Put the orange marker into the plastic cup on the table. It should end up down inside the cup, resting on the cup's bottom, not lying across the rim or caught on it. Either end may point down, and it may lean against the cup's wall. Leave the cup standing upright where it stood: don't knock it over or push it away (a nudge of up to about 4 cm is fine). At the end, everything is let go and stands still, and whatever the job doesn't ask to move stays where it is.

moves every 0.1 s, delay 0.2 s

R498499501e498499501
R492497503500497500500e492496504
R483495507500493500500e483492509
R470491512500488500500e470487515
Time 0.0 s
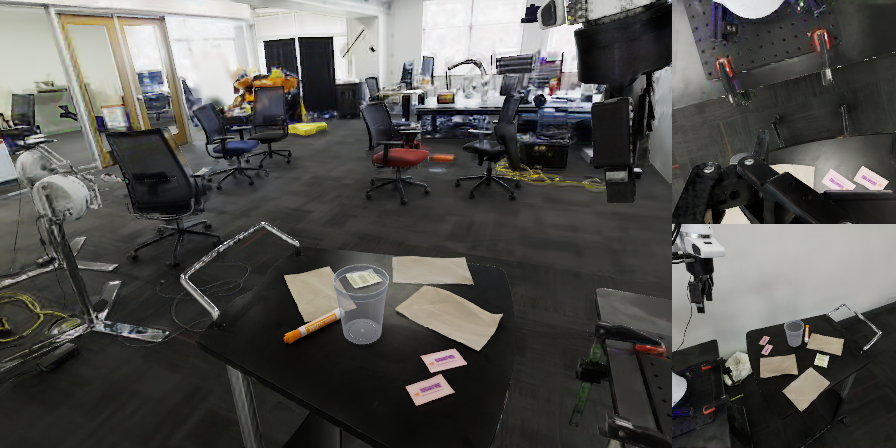C524 R574538345526596494433513427084e668450312

R457489517500484499500e456482521
R444489522500480498500e442480528
R432491526500477497500e428480534
R421496529499474497500e416483538
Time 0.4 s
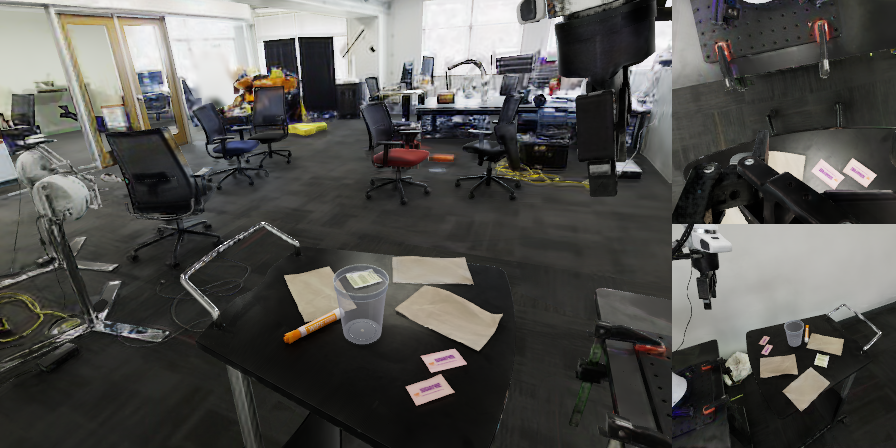C524 R568536347525597496441512420084e663448315

R411503531499471496500e407488542
R404511532498469496500e399496544
R399519533498468495500e394506545
R395529533497468495500e391517544
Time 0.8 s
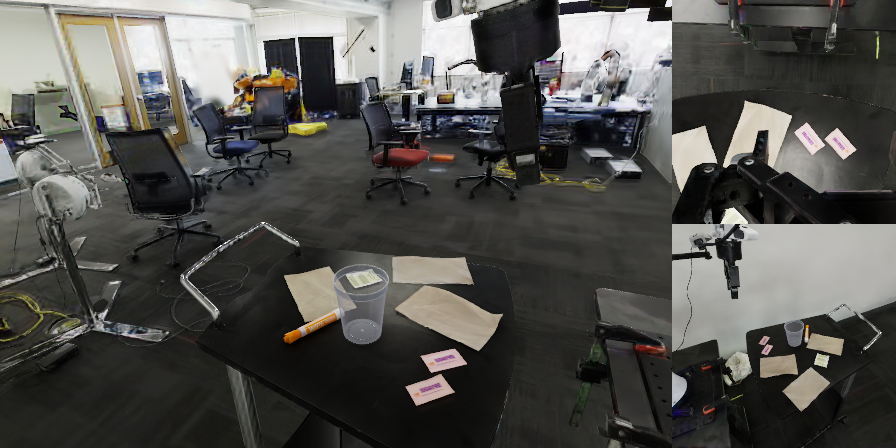C524 R548535355526596502462512408084e644443324

R394538534497468495500e390529543
R396548535496468496500e392540540
R399556534496468496500e397550538
R404563533496470496500e404559535
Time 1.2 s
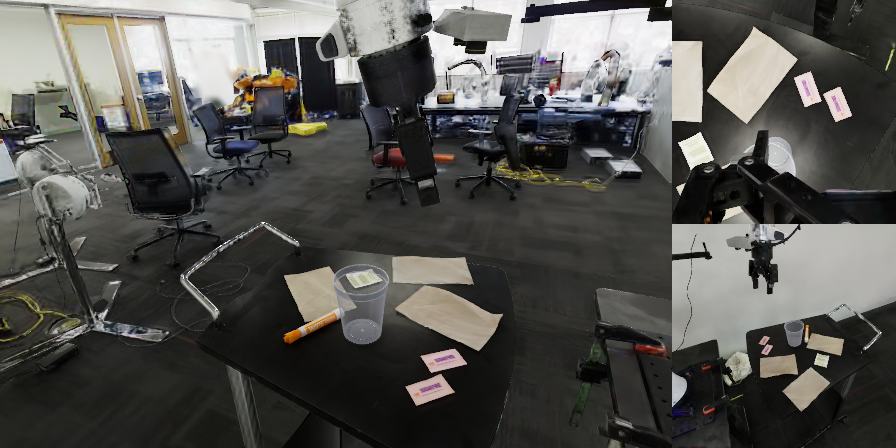C524 R521544363528596508494510401084e616447335

R411568530496471496500e412567531
R419571527497473496500e420572526
R427572525497474497500e430574521
R436569522498476497500e441573516
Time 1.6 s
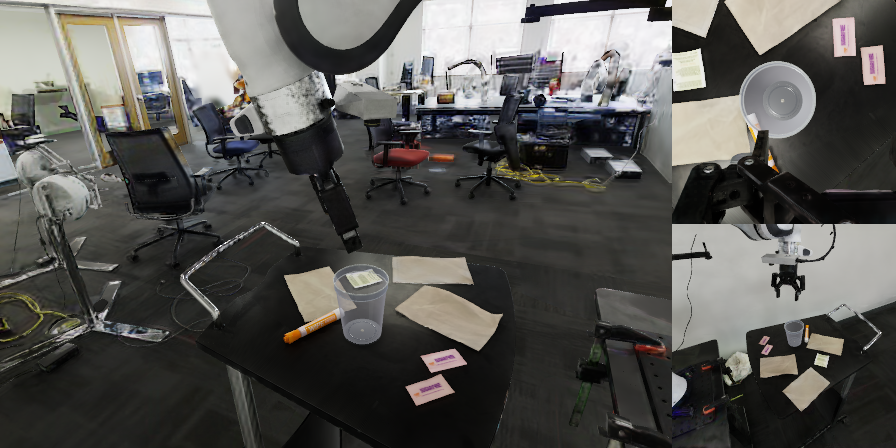C524 R497564371529595513524506403084e591461345

R445564519498479498500e451570512
R453557517498482499500e460564509
R461547515499484499500e469556506
R469535513500487500500e477546504
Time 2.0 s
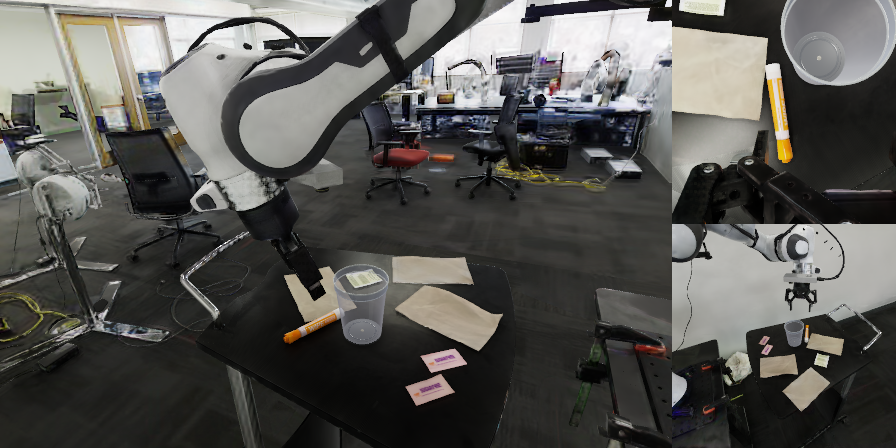C524 R483586377530594516545501411084e574479350

R476521510500491500500e485533502
R481509507500494501500e491521501
R485500505501496501500
R489495505501497501500
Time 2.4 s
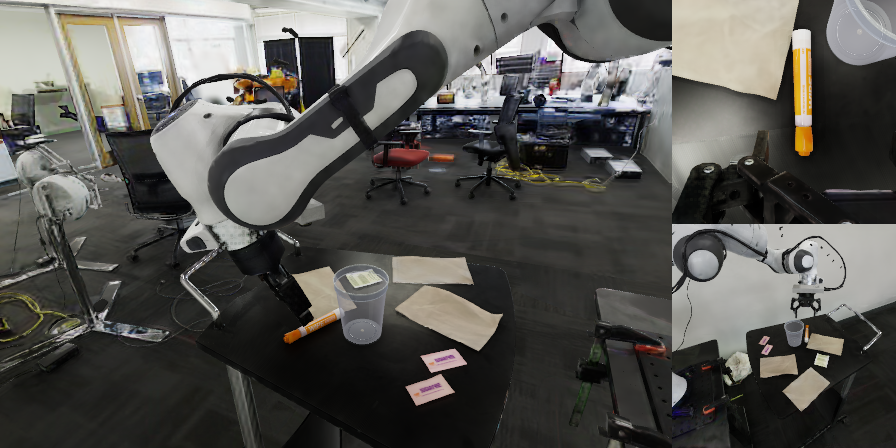C524 R477598379530594518554499416084e568491351

R492494504
R494494504
R495495504
R496496503
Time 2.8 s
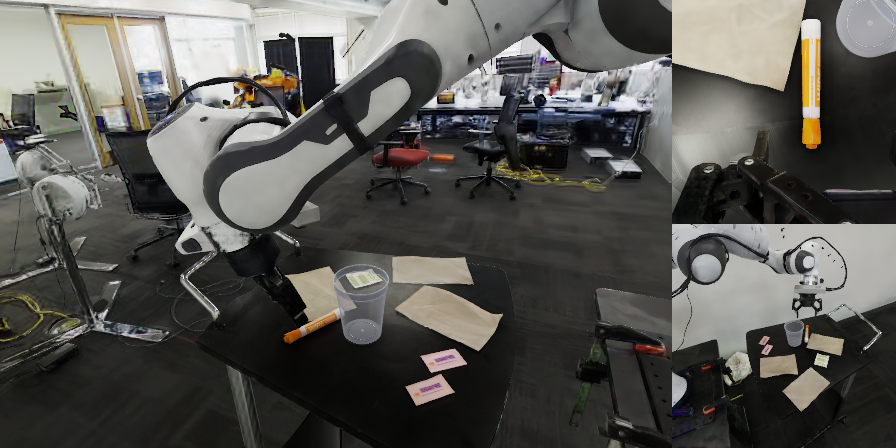C524 R474599379529594518556499417084e567493351

R498498501
hold
hold
hold
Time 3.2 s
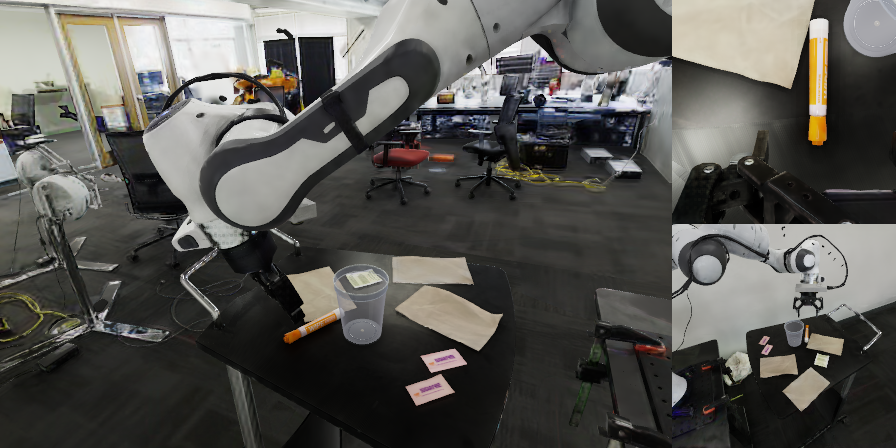C524 R473598380528594519557500418084e566494351

hold
hold
hold
R502506501
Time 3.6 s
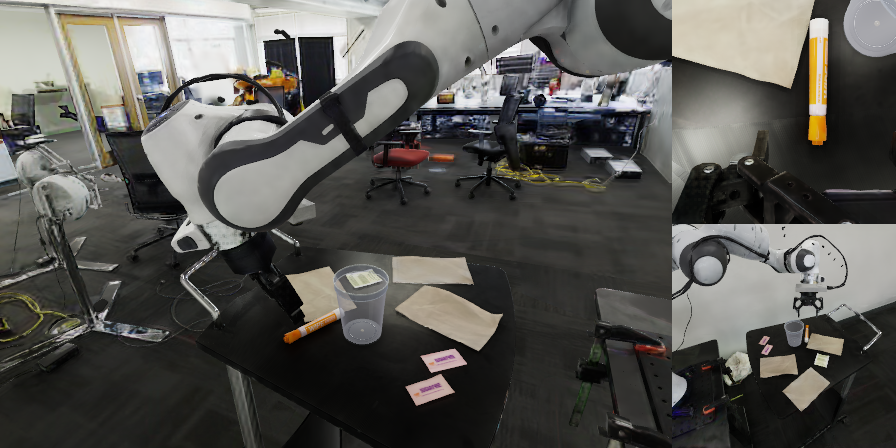C524 R473598380529594519557500418084e566495351

R503513501
R503521501500500500494
R503526502500500501494
R501526502500500502494
R500521503
R500517503
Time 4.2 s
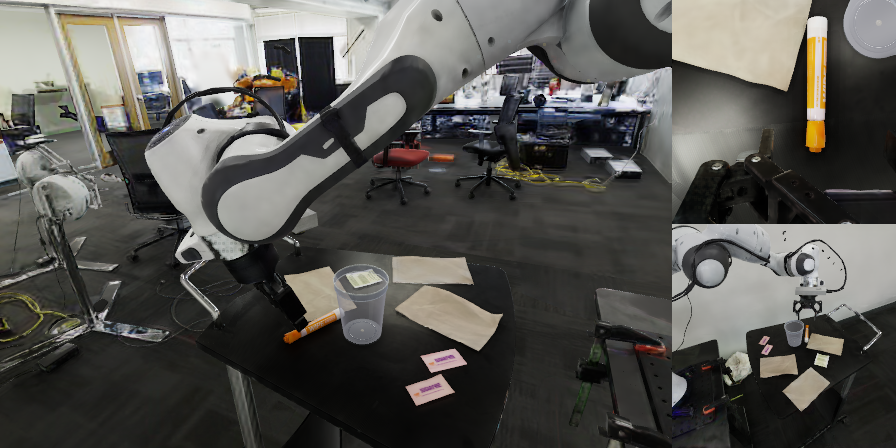C524 R474603380530593519557498418078e565496351

R500514504
R500512504
R500512504
R500510504501502502500
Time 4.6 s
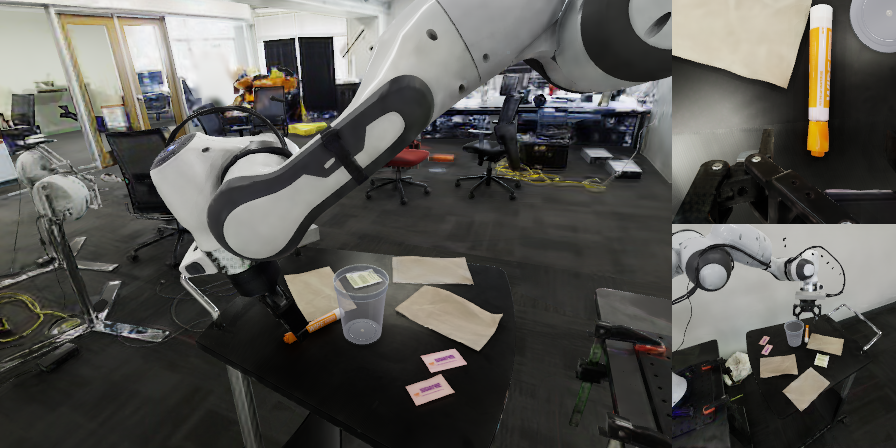C524 R475607380530593519558498419077e565499352

R500511504501502502495
R499511505501502503495
R498510505501502503500
R498507505501502503460
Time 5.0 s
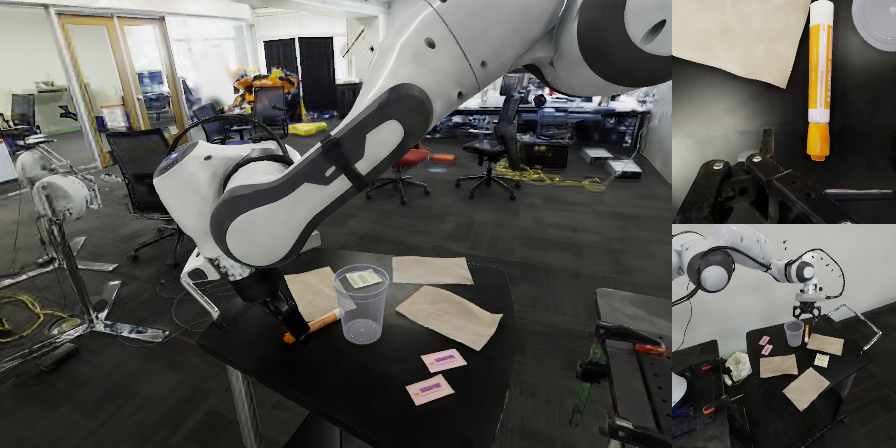C524 R475610380530593519558497419074e564500352

R498505505501502503460
R497503505501502503460
R497503505501502503460
R497503505501502503460
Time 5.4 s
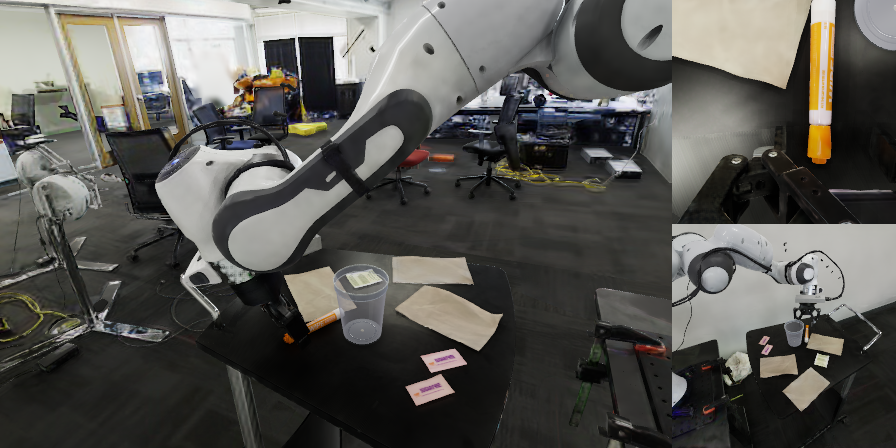C524 R475611380531593519558497419056e564500352

R499503504501502503460
R500503502501501502467
R502502499501501501477
R503501498500500500484
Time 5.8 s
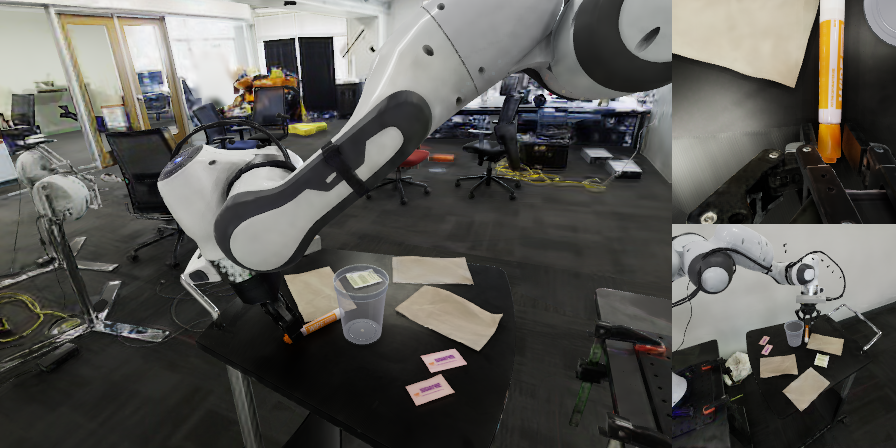C524 R474612381528594519558499418020e564501352

R503501498500500500484
R503501498500500500484
R503501498
R503501498
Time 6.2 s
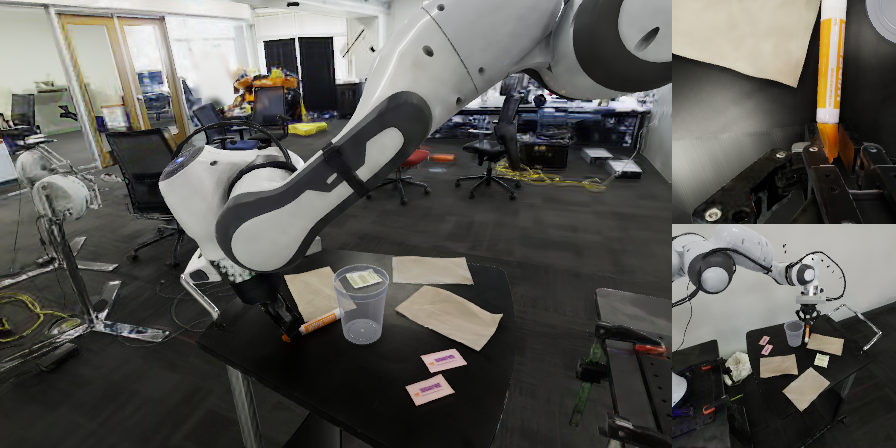C524 R474612381528594519557500418016e564500352

R503500498
R503500498
R503500499
R503501499
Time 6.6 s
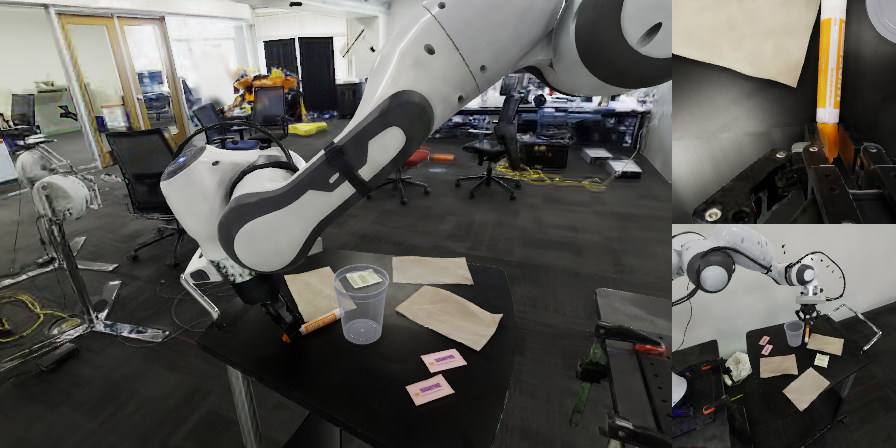C524 R474612381527594520557501418016e565500352

R502501499
hold
hold
hold
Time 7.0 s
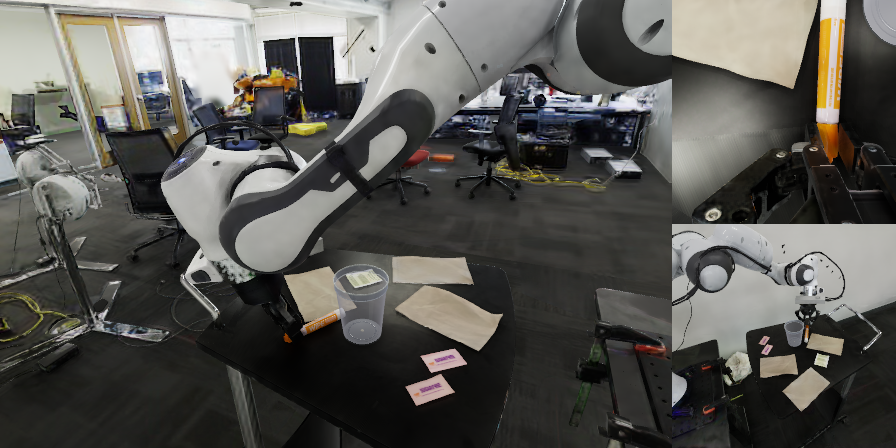C524 R474612381528594520557500418016e565499352

R500495501498500501490
R499490502497500503490
R496478504493500509490
R492465506489500514490
R491452507485500519490
R493442507483499521490
R496437505483498523490
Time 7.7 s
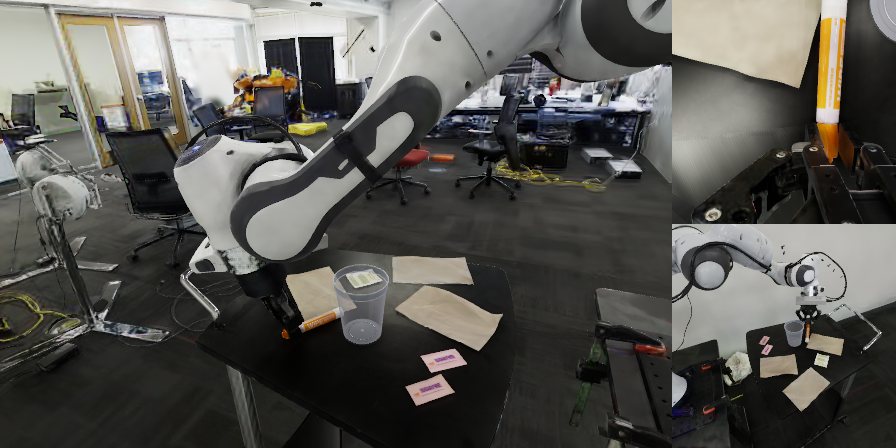C524 R473609382520597515556501417016e568494355

R499436503483497523490
R502436500484497523490
R504435499484497523490
R507435498485497523490
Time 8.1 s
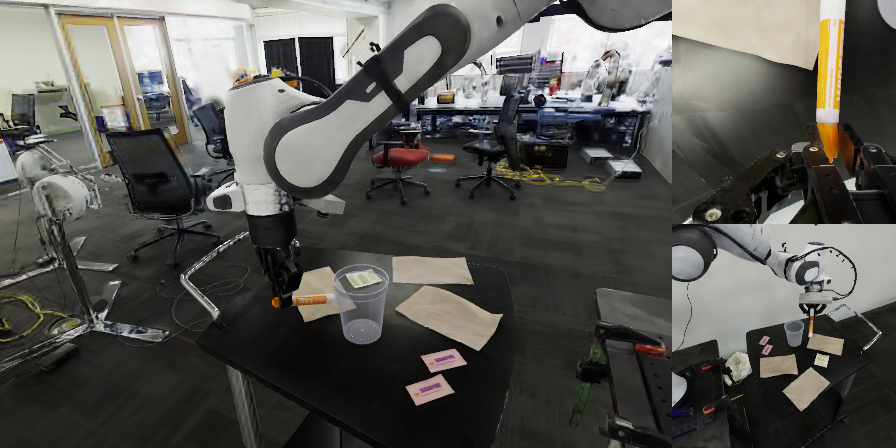C524 R470595385498600498555500416016e579481363

R509434498485497523490
R515434497486497524490
R519434497487497524490
R527438497488498524490
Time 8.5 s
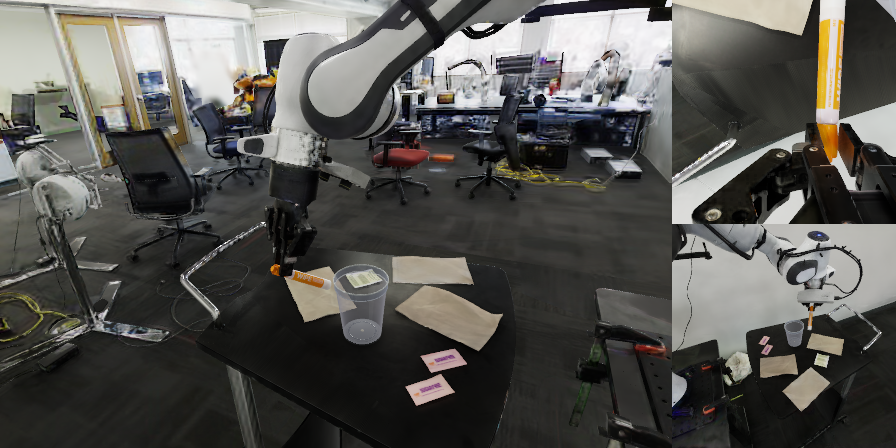C524 R472579384476595481555497416016e593469368

R532441497488498524490
R538450497489498523490
R539458499491498522490
R532467501495499519490
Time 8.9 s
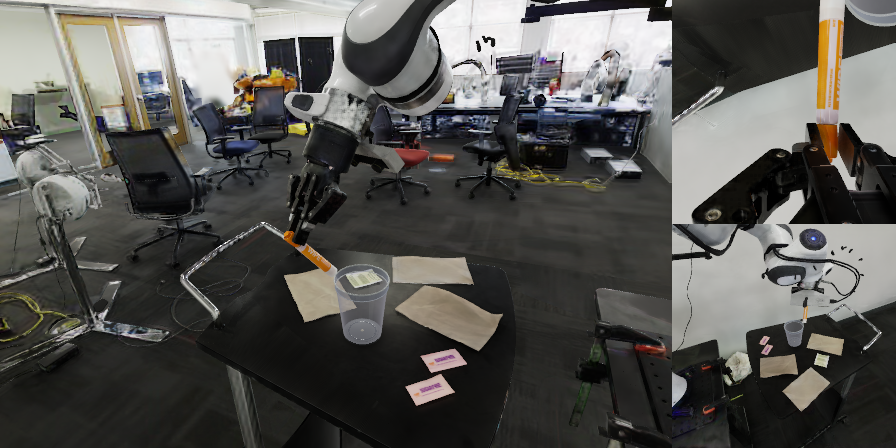C524 R480565381456583465555495417016e609460369

R526473503497499517490
R519476503498499515490
R513477504498498514490
R508476505499498513490
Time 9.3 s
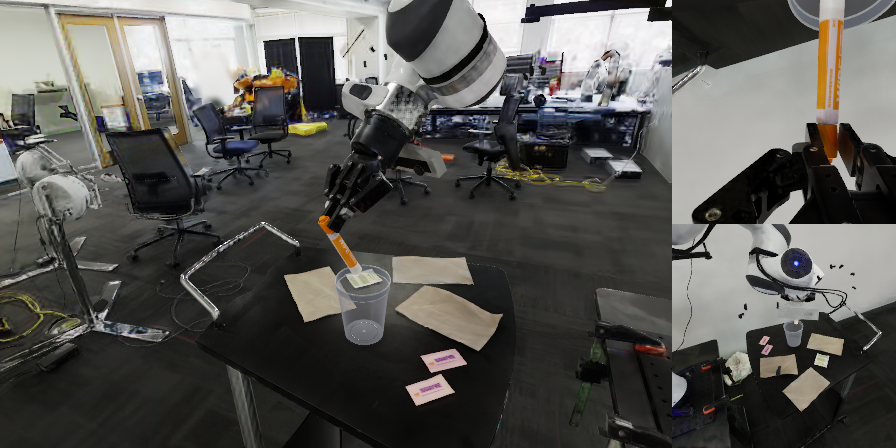C524 R493560380444571458555494417016e622454368

R503474505499498512490
R499472505500498511490
R496472505500497511490
R495472506500497511490
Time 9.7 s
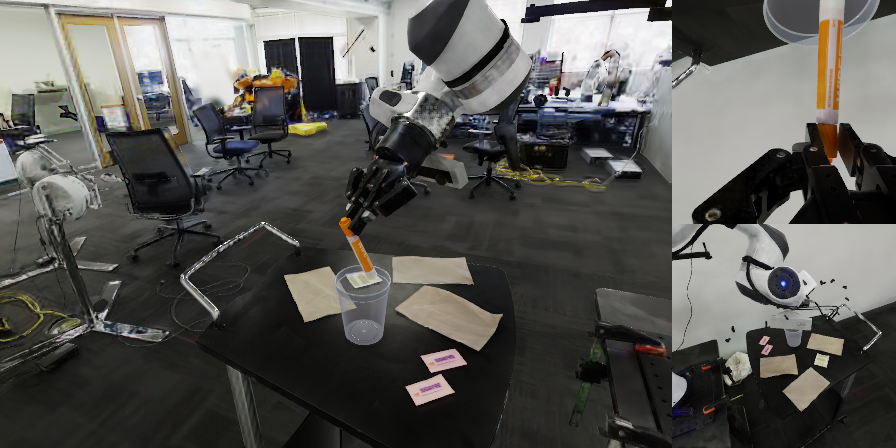C524 R500561379439566456555495416016e627453368

R494472506500497511490
R494472507499497511490
R491471507500497511490
R488470508501498510490
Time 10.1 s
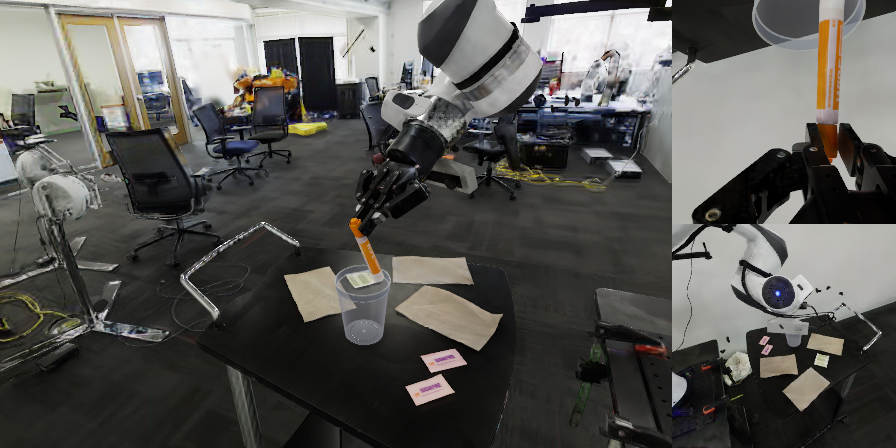C524 R503562379437563454555495417016e630452367

R485470508501498509490
R483470507501498509490
R482470508501497509490
R482470508502497509490
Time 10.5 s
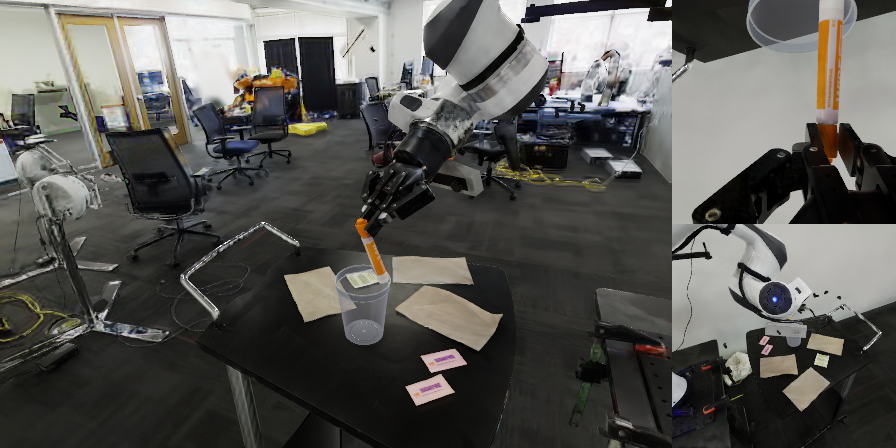C524 R505562379436562454555495417016e631452367

R484472509501498508490
R488479508501499505490
R494488505
R498496502
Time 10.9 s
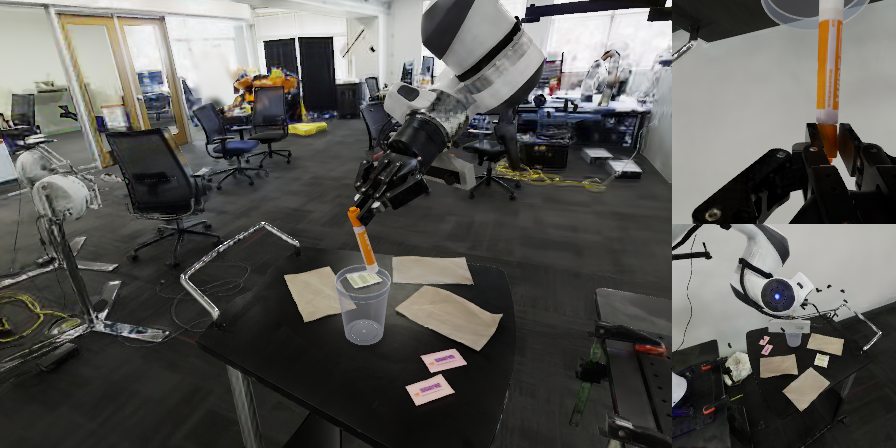C524 R502556380433558453557499418016e632452367

hold
R501503499
R501503499
R501503499
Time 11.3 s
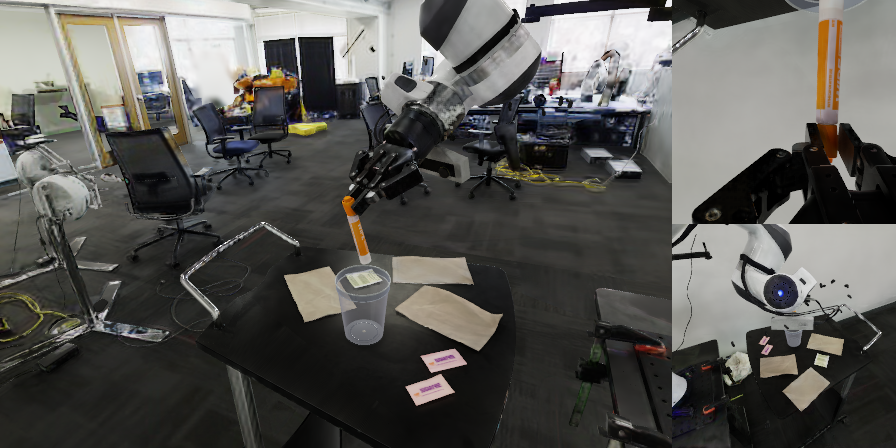C524 R501554381432557453557500418016e632452367

R501503499
R501503499
R501503499
R501503499
R501503499
R501502500
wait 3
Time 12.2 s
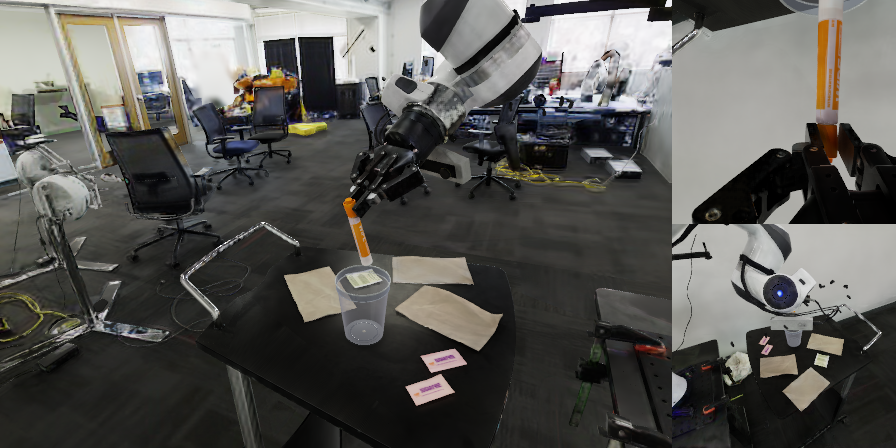C524 R501554381433557453557500418016e632452367

R500508501
R500515501
R500529501
R500540501
R498541500
R498545499499499503490
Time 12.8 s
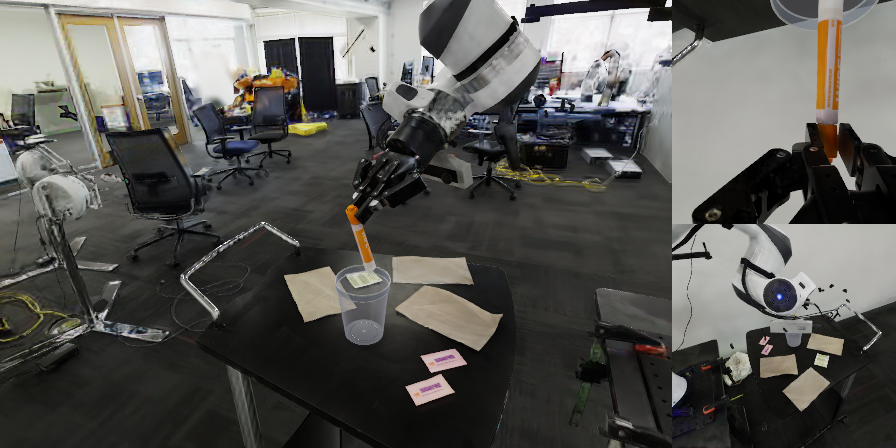C524 R502558381434559454557499417016e630453368

R497544499499499503490
R496542499499498503490
R495535498499498503490
R495529498499498503490
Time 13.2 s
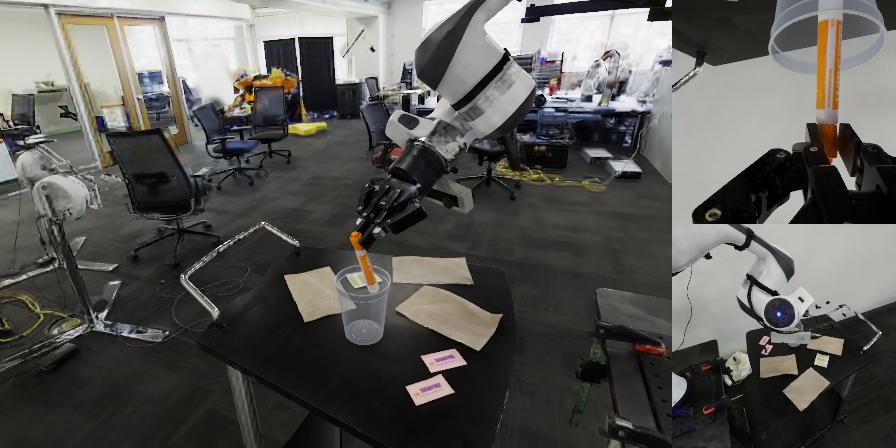C524 R503570382433559455556499417016e629458376

R493524499500498503490
R493521500500498503490
R492518500501498502490
R492517500
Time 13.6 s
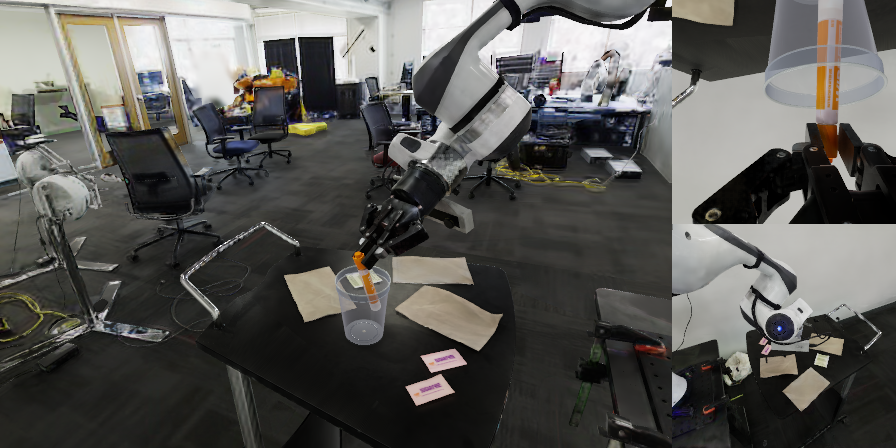C524 R504578381433558454556498417016e628463382

R492515500
R492515500500498502490
R492515500500498502490
R493514500500498502490
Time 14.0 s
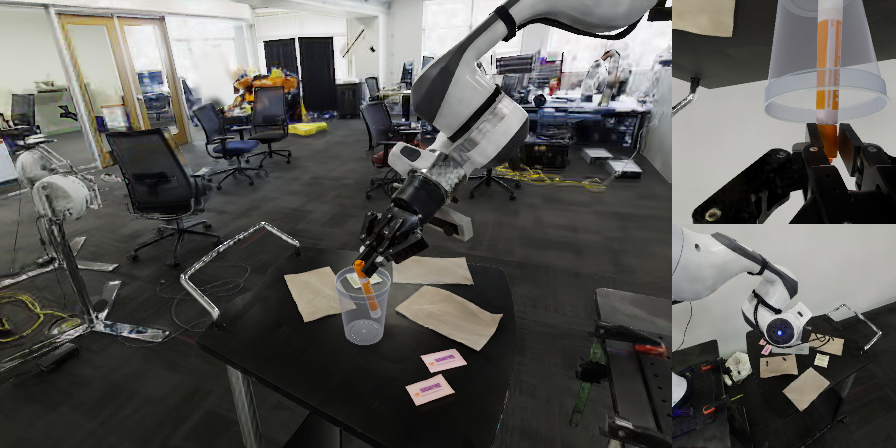C524 R504581381433559454556498417016e628465385

R493511500501498503526
R493509500501498503526
R493507500501498502526
R493506500500498502525
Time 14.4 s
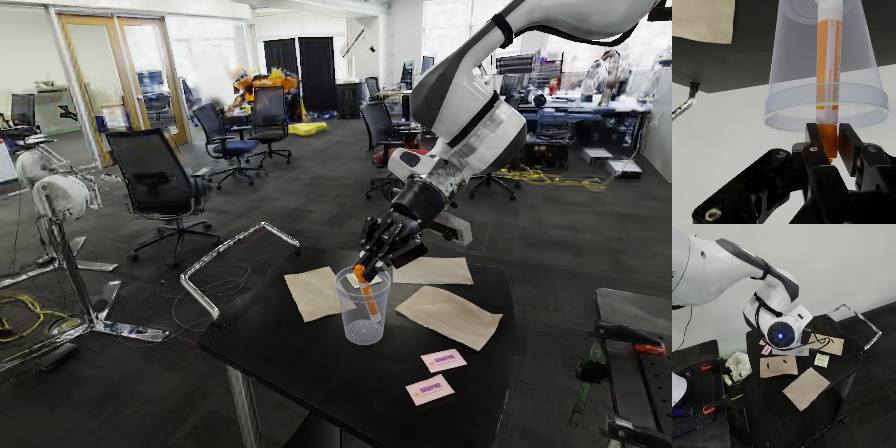C524 R504583381433558454556498417017e627467386

R493506500501498502516
R494506500500499502507
R495505499
R497503499
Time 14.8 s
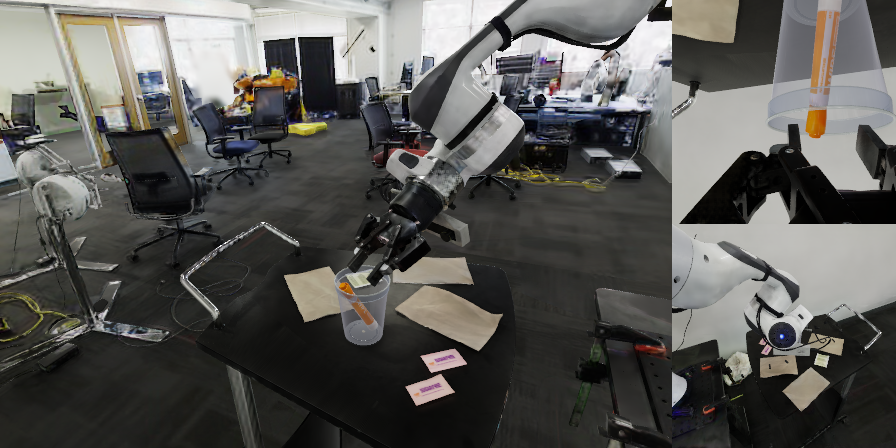C524 R503584382433558454557500418043e627468388

hold
hold
hold
R501498500
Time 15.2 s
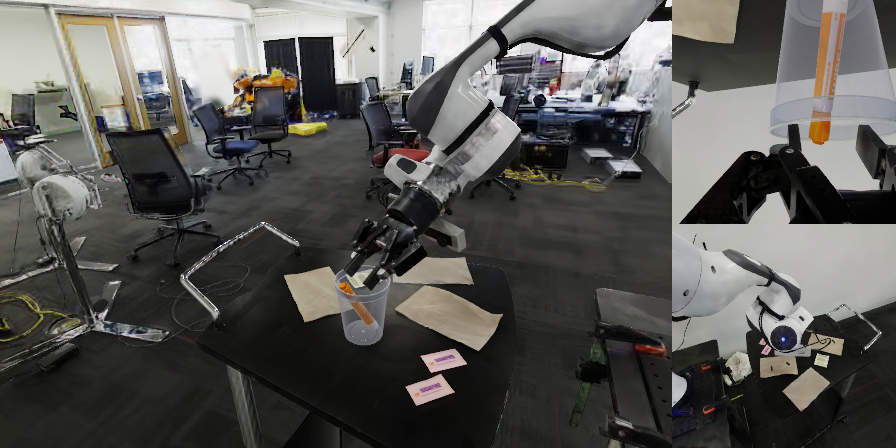C524 R502585381432557453557500418043e628471390

R502499500
R502499499
R502499499
R502499499
R502499499
R502499499
R502499499
R502499499
R502499499
R502500498
R502500498
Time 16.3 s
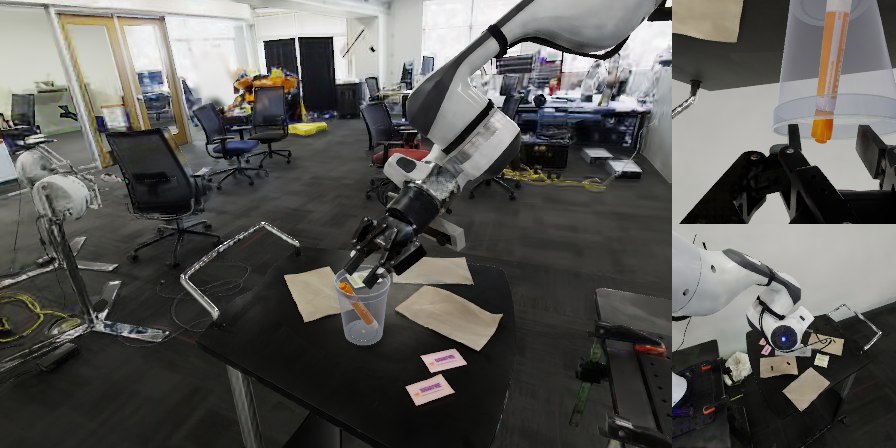C524 R502585382432557453557500418043e627471390

R502500498
hold
hold
hold
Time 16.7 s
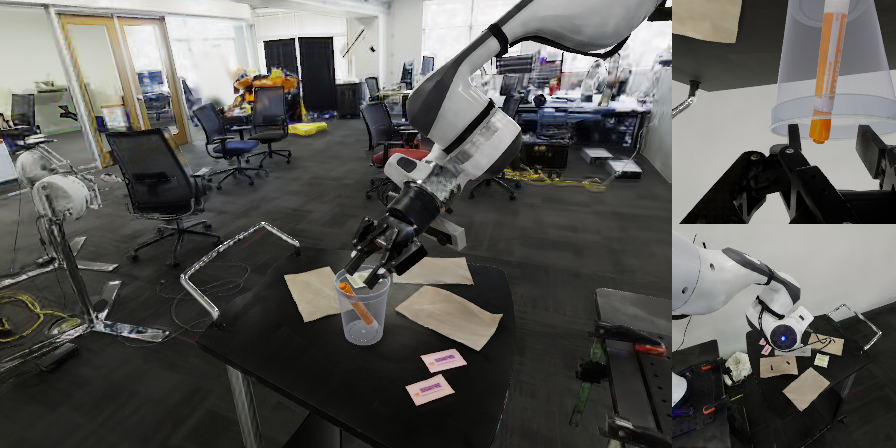C524 R502585381433557453557501418043e627470390

hold
R502495502499500500505
R504491504499500500505
R511477508499500500519
R517464511499500500514
R524450514499500499529
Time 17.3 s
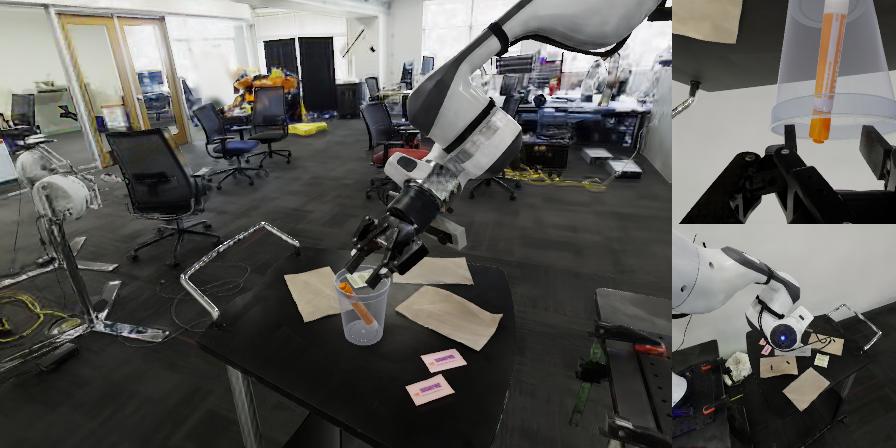C524 R502584382433558454557501418049e628469389

R528443516499500499519
R526451512500500498522
R523462508500500497516
R516479503500500497508
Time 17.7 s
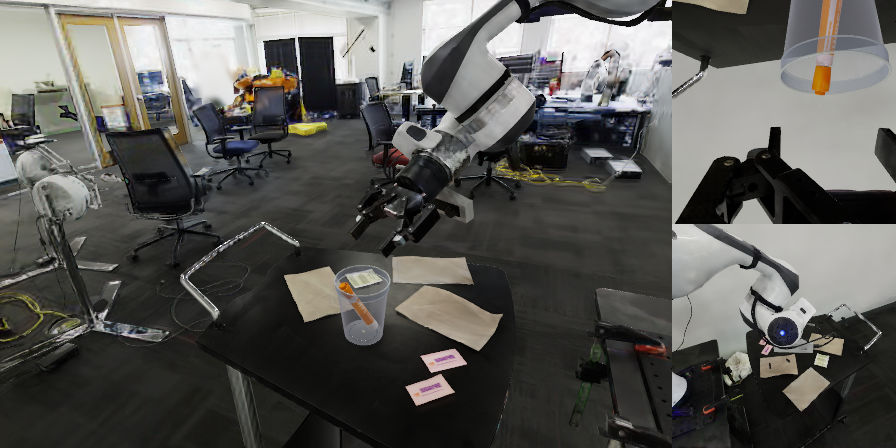C524 R506571386431556453557501418072e633461381

R509489500
R504494499
R501494500
R500493501
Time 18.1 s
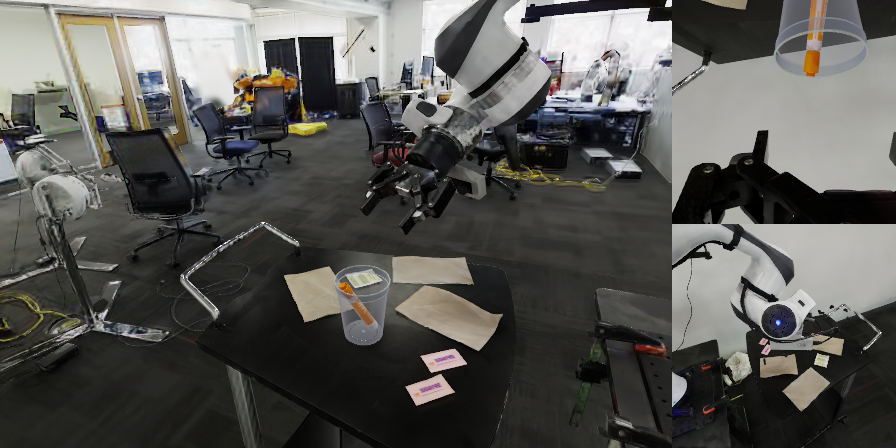C524 R511565388434559454558501418084e635455372

R499493502
R499495502
R498496502
R498498501
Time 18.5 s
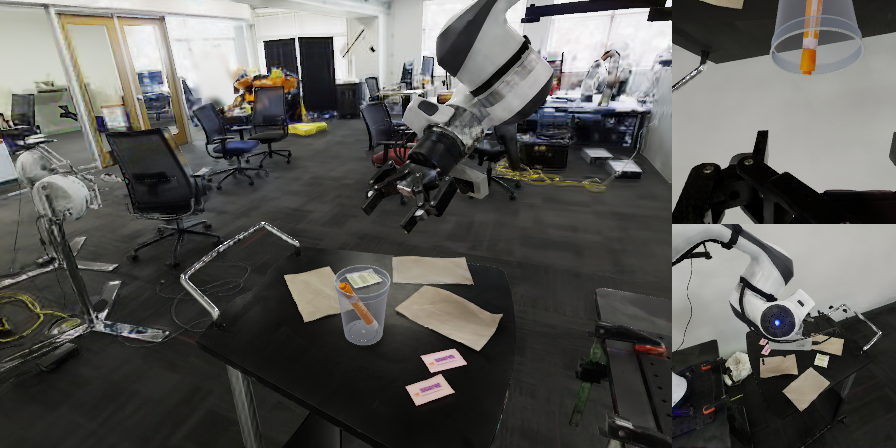C524 R512564387433558453557500418084e635454371

R498498501
R498498501
R498499501
R498499501
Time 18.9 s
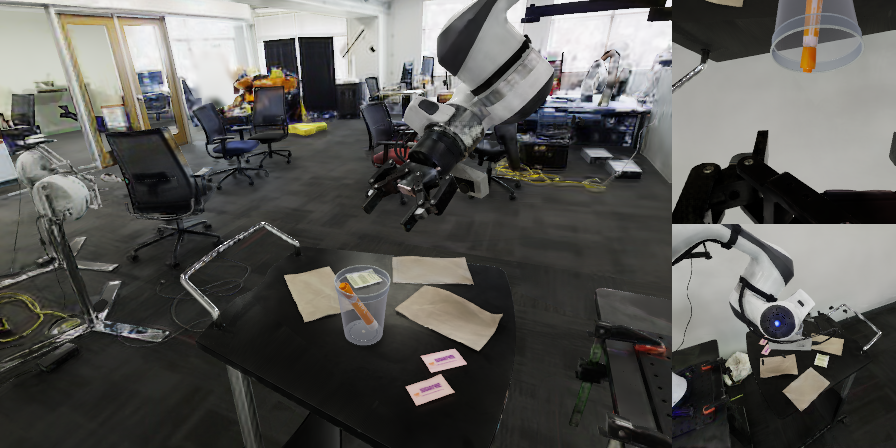C524 R512564387433558453557499418084e636454371

R499499501
hold
hold
hold
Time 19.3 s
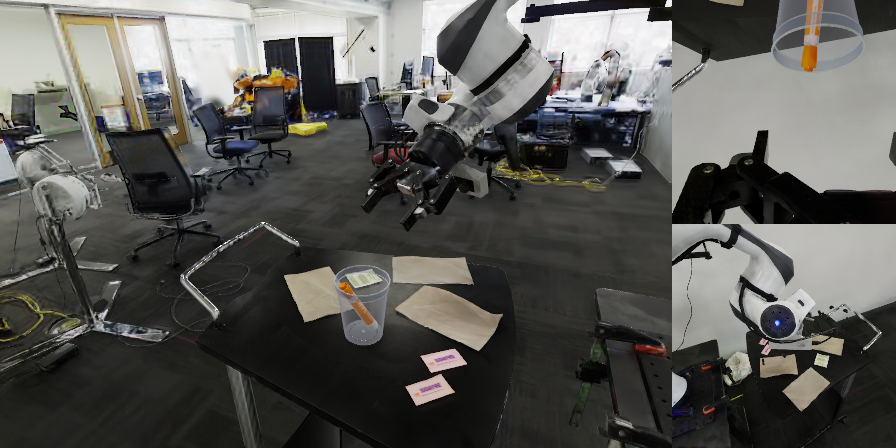C524 R511563388433557453557500418084e636454371

hold
hold
hold
hold
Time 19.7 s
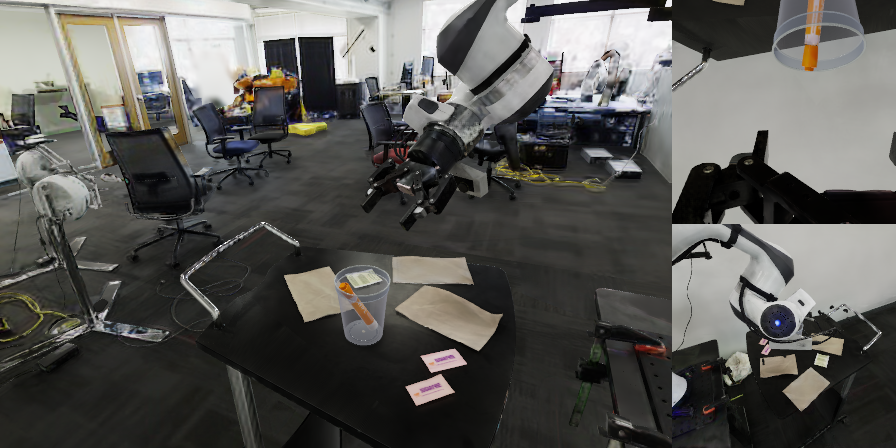C524 R511563388433557453557500418084e636454371

done
